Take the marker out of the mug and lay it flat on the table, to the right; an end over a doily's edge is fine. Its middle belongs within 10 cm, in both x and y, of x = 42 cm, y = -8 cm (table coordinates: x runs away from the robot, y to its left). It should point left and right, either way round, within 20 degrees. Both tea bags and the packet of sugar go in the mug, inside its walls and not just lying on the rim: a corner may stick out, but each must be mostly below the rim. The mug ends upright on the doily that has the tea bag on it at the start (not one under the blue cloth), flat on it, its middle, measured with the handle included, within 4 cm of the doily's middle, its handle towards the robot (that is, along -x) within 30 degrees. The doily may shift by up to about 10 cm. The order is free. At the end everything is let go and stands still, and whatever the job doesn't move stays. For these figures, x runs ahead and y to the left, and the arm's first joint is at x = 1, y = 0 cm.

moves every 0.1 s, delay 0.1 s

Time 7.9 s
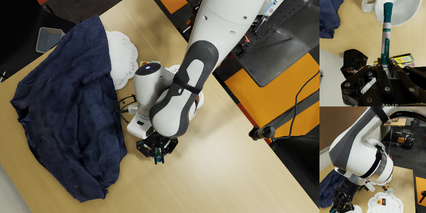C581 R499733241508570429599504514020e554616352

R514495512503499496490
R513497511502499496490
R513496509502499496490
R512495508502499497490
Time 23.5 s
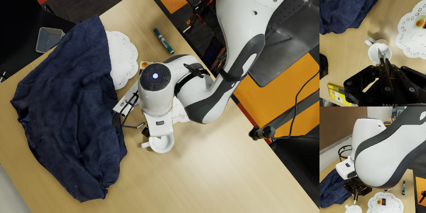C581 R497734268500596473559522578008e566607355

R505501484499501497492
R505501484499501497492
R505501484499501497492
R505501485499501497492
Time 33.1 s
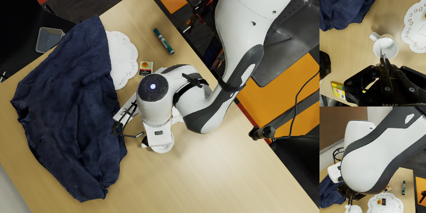C581 R498735262503596472561521577007e565610351

R507536507504500501492
R504533505503500502492
R502531502
R502525499
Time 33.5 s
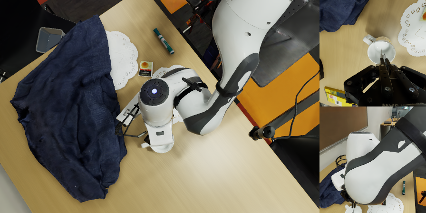C581 R499744264504597475561517577007e564613348

R501521497
R500517496
R499514496
R499510496
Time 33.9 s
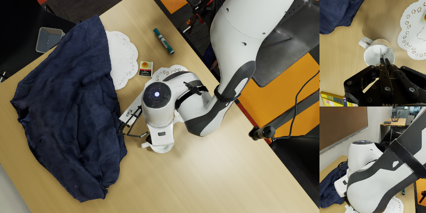C581 R500750265503597477561517577007e563616345

R498508496
R498508496
R498509496
R499510496
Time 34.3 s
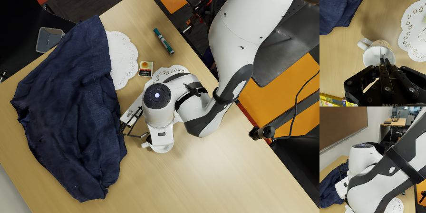C581 R500753265503597477561517577007e562617344

R499508496
R499505496498499501517
R499502496498499501517
R499500496498499501517
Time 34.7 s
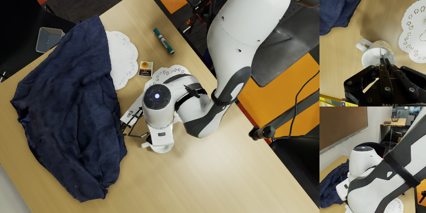C581 R500755264503597477561517577011e562619343

R499500496498499501508
R499500496
R499500497
hold
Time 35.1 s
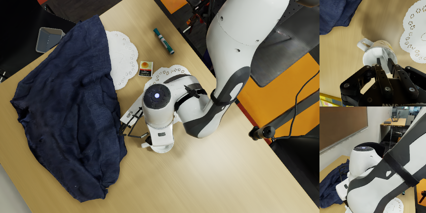C581 R500755264503597475561518577024e561619343

hold
hold
hold
hold
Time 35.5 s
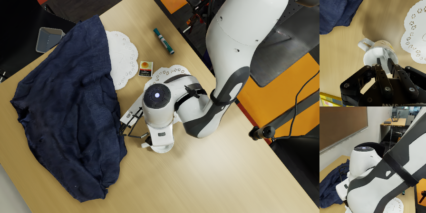C581 R500755263502597475560519577023e561619343

hold
hold
hold
hold
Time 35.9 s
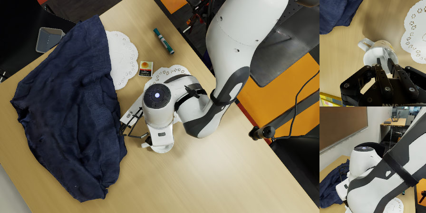C581 R500755263502597475560519577023e561619343

hold
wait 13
R500487501501503499500
R500475501501507498500
R499474516503512495500
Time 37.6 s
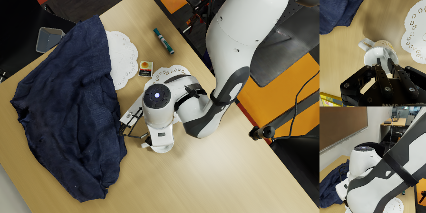C581 R499755263502597474561519577023e561619344

R500477533504516493500
R503483539504515493500
R505493548505515492500
R507501552505515492500
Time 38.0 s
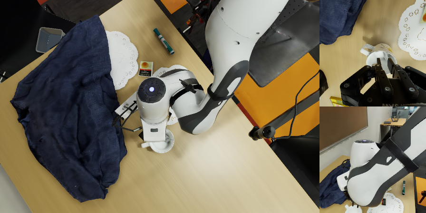C581 R495751268502597475571516568023e562616346

R508505555504515492500
R508503546503512493500
R507503546503512493500
R506502547503513494500
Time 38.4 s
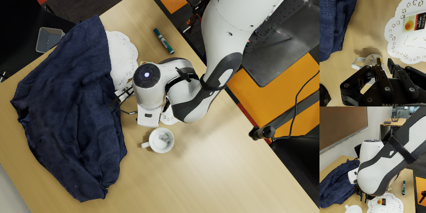C581 R494754280504598478580510559023e561614348

R505504551503514493500
R507501542503512494500
R506502543503512495505
R506502544503513494505
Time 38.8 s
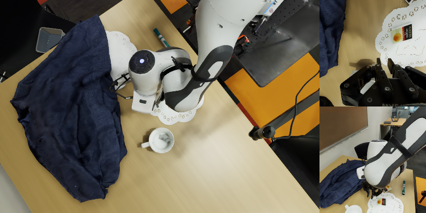C581 R493758292506598480587504550024e559614350

R506504549503514494500
R506501541502512495500
R505501543502513495500
R505502544503513495500
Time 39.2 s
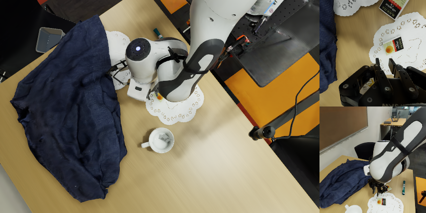C581 R492762304508598482592500540029e557613352

R504503548503515494500
R505501540503512495500
R505502540503512495500
R505504541503513494500
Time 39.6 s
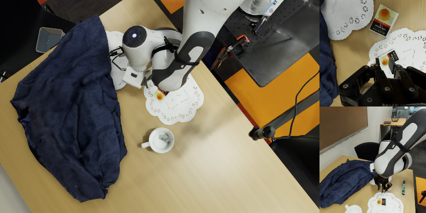C581 R490765315509598484596496529029e555613354

R505506546504515494500
R506505538503512494500
R506509536504514493500
R506511531505515493500
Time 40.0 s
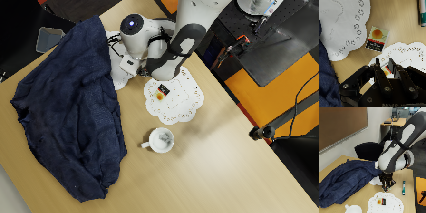C581 R489767327511598486598492517029e552614356

R506513529505515493500
R506511523504512494500
R507512515504513494500
R506512508504514494500
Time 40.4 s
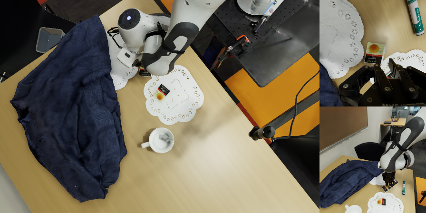C581 R489772334513598488599488505029e550616355

R505510503504512494500
R504510501503509495500
R503509501502506496500
R503507501501504497500
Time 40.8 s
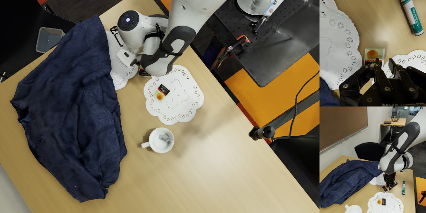C581 R490775336515598490599484495029e549618354

R503506500501503497500
R503506500500503498500
R503506499500502498500
R503506499
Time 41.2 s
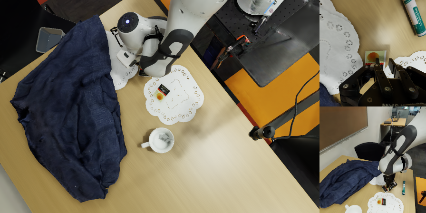C581 R490777336515598490598484493029e548620352

R503504499
R503502499
R503502499
R503502499
R503502499
R503502500
R503502500
R503502500
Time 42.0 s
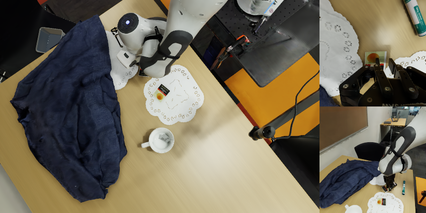C581 R490778336516598490598484492028e547621352

R503501500
R503501500
R503501500
R503501500
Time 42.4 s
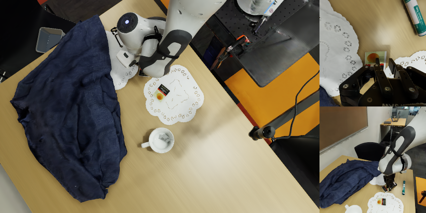C581 R490778336516598490598483492028e547621352

R503501500
R503501500501500499471
R502501500501500499471
R502501500501500499473
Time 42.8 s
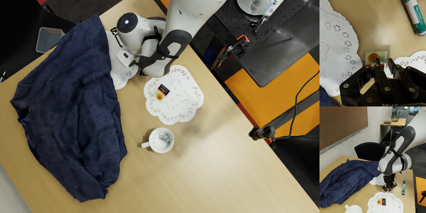C581 R490778336517598489598482492021e547621352

R500501501501500500483
R498500502501500501491
R498499502501500501491
R498499502501500501491
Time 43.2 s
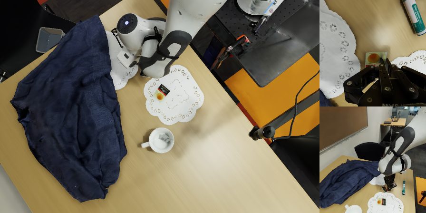C581 R491779335518598490598481492009e547621352

R498499502
R498499502
R498499502
R498499502
R495487501499497502491
R492474501498494502491
R490454490496489503491
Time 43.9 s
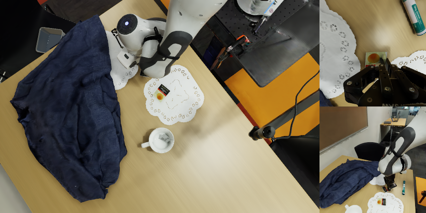C581 R491779336518598491598482493009e548620352

R490435478493484504491
R499428456491482503491
R509429442490482503491
R515440442492484502491
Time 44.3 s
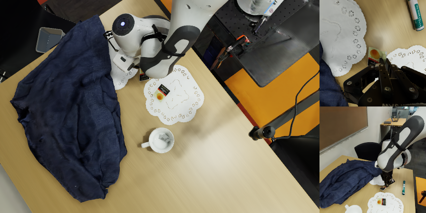C581 R487767329514598490599486507009e552615354

R516452449493486501491
R515460456495489501491
R509470470496492500491
R508470470496493500491
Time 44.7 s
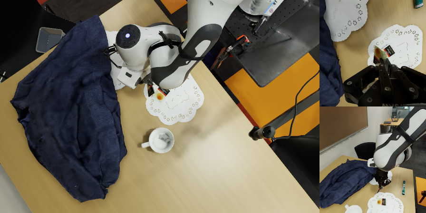C581 R491755313513598487597490521009e559609356

R508468468496492500491
R508465462495491500491
R508468467495493500491
R509467465495493500491
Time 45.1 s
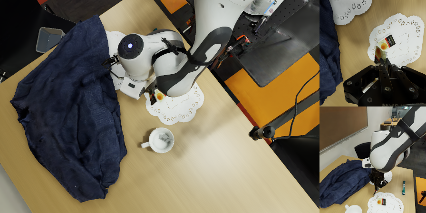C581 R492750303512598487595492529009e562608355

R509468464496492500491
R510466460495490500491
R508470466496492500491
R508474464495491500491
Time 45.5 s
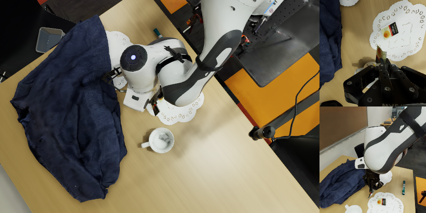C581 R494744292511598485593495537009e564608354

R507477462495489500491
R507479456495487501491
R504483464496488501491
R502489464496488501491
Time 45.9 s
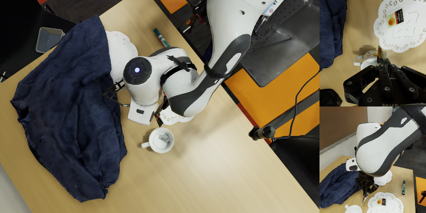C581 R497739281511598483589498546009e565608353

R500493467496488501491
R498495469497488501491
R498495472497489501491
R498495475497490501491
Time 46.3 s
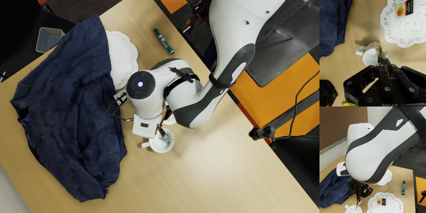C581 R498739272511598481584501554009e565610350

R498494480497492501491
R498493484497493500491
R498492486497493500491
R498492487497494500491
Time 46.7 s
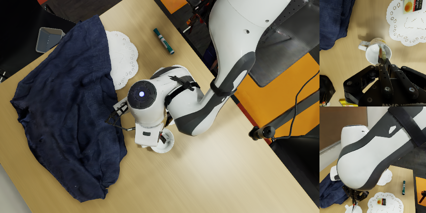C581 R498740266510598481581503558009e564613348

R498492487498494500491
R498492487498494500491
R498492489498494500491
R499492492498495500491
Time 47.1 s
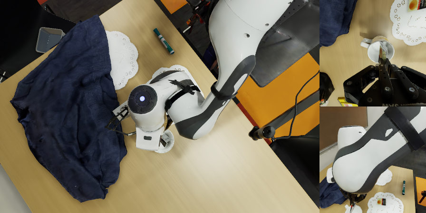C581 R498740263510598480579504561009e564614347

R499492495498496499491
R498491497498497499491
R498491497498497499491
R498491497498497499491
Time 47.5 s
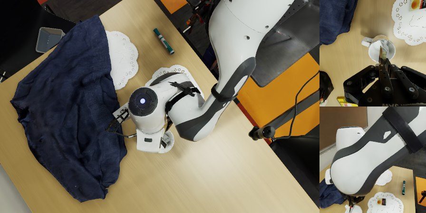C581 R498740262509598480578505562009e564615346

R499491498498498499491
R499493499
R500495500
R502497501
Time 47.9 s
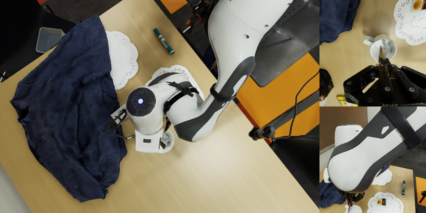C581 R497738261510597480577505564009e563615346

R503497501
R503498500
R503498500
R503498501
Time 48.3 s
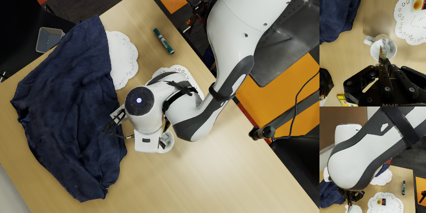C581 R497738261510597479577505564009e563615347

R502499502
R502500502
R502501503
R501501503
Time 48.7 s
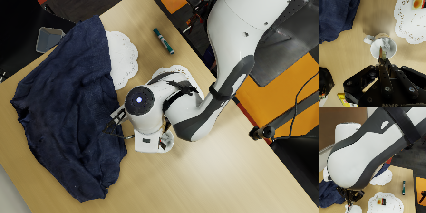C581 R497737261511597479577505563009e563614347

R501501502
hold
hold
hold
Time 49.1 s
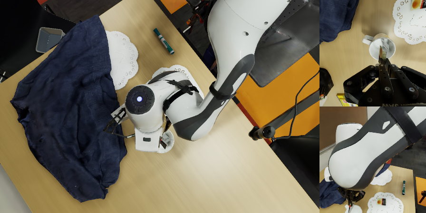C581 R498738262511597479577505563009e563614347

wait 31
R502509502501499499491
R505519503502499498491
R505532503
R504539501
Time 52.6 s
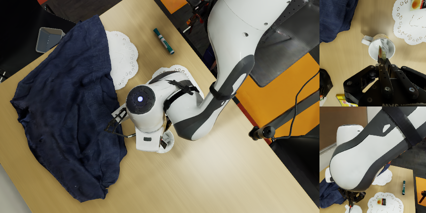C581 R498740262511597480577504564009e563615346

R502535499
R500532497
R499526496
R498521494
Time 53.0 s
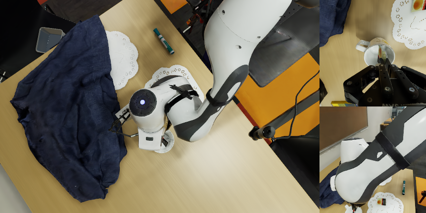C581 R500750264512598481577503564009e562619343

R497518493
R497515493
R496511493
R496510493
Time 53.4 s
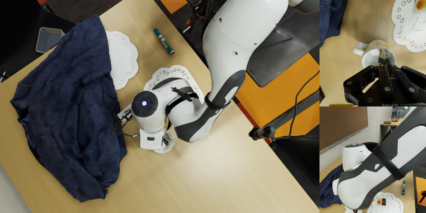C581 R500755264512598482577503564009e561621341

R496510493
R496512494
R496514494
R497513494
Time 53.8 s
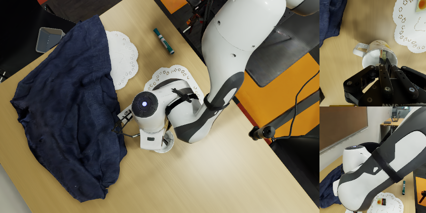C581 R500757264512598481577503564009e561622341

R496510494499500499515
R496506494499500499515
R496504494499500499515
R496502493499500499507
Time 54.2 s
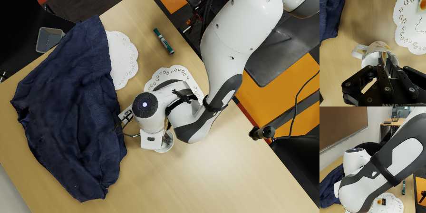C581 R500759264512598482577503564020e560624340

R497502493
R497502494
R499502496
R500502498
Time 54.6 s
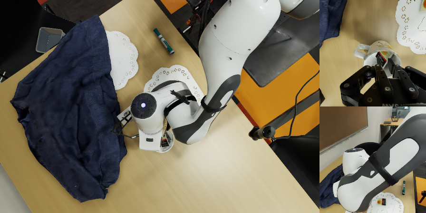C581 R499759263512597481577503563024e559624340

hold
hold
R501499501
R501498502
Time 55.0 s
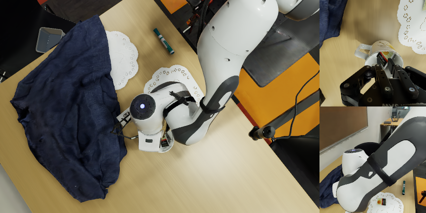C581 R499760262512597480577503563024e558625340

R501498502
R501499502
R501499502
R501499502
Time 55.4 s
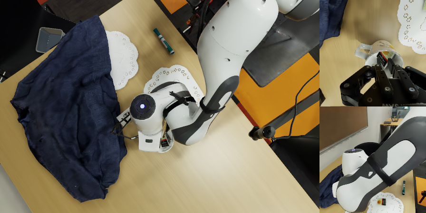C581 R499760262512597480577503563024e558625340

R501498502
R500498502
R500498501
R500498501
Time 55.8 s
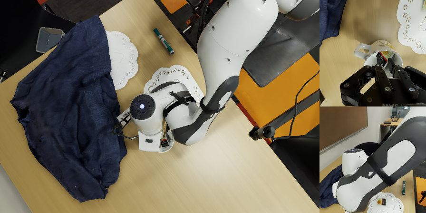C581 R499760262513597481577503564024e558625340

R500498501
R500498501
R500499501
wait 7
R501488501501499500500
R501477501
R501475516503498500500
R503478530504497499500
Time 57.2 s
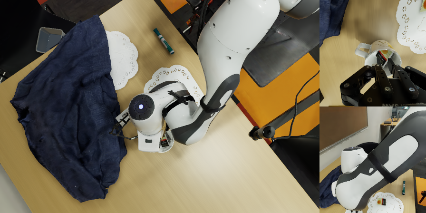C581 R498757263513597482576502565024e559624341

R505487534504497499500
R507499541504497499500
R509508544504496499500
R509514548504495499500
